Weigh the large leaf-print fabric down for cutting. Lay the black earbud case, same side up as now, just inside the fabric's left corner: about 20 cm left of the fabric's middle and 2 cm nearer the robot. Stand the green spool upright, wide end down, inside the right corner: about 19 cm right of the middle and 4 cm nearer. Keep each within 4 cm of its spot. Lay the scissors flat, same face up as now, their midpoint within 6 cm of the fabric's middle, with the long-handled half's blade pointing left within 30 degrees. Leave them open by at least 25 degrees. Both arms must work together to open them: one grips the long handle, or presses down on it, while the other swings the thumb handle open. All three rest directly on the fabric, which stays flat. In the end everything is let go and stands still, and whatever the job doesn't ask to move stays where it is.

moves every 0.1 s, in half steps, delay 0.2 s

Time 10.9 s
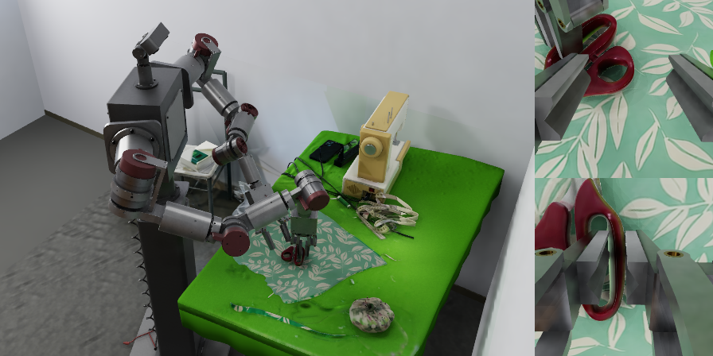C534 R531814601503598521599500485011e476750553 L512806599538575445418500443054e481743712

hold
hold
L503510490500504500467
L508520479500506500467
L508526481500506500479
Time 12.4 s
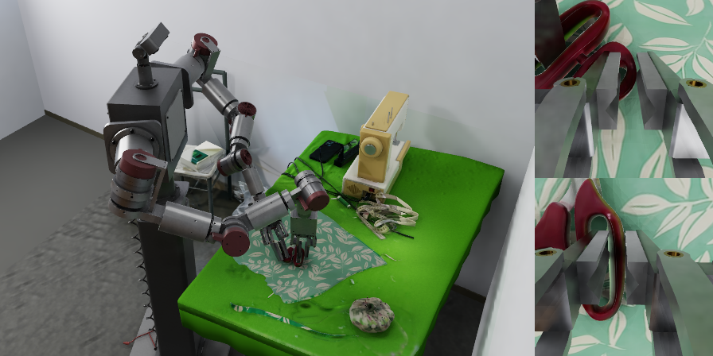C534 R530815600503598520599500486011e476750553 L514815595536574443416500446011e480740709

hold
hold
hold
hold
L494500505500510500490
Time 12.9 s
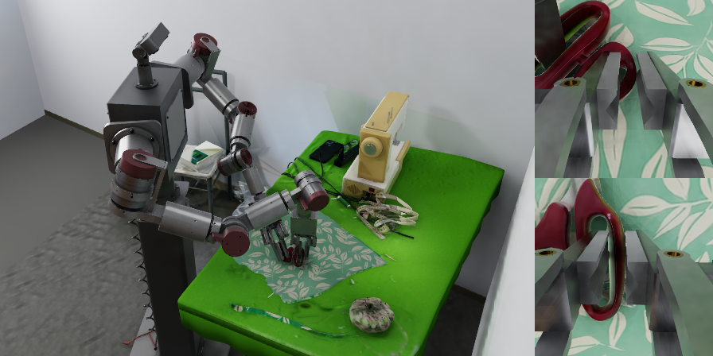C534 R530815601503598521599500485011e476750553 L514815595536574443416500446011e482740710

L487500509500518500490
L484500518500526500490
L480500522500534500490
L483498530500538502490e556474552
Re496504515 L482498534500542502490e554462549
Re494504517 L490496533500540502490
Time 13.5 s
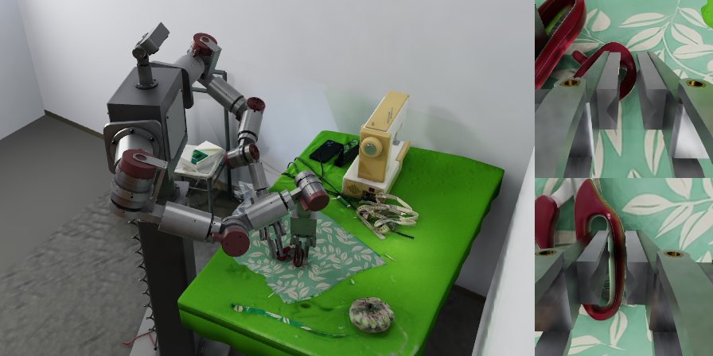C534 R530815600503598520599500486011e476750553 L508815599521574437405501470011e490739718

R496502504 L492496533498536502490
L493494529498530502490
L497496526500524504490
R500504498 L497500512500510504490
R500506498 L500502502
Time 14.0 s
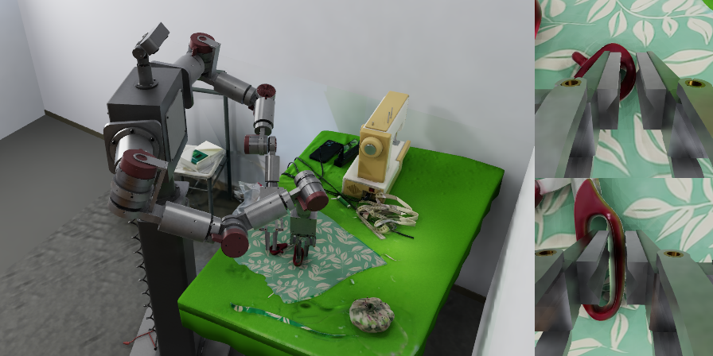C534 R530815601503598521599500485011e475750554 L503815607496575434400502508011e499730727

R500504500
hold
hold
hold
R502500498500500500514 L500500500500500500514
R504500500500500500505 L500500500500500500512
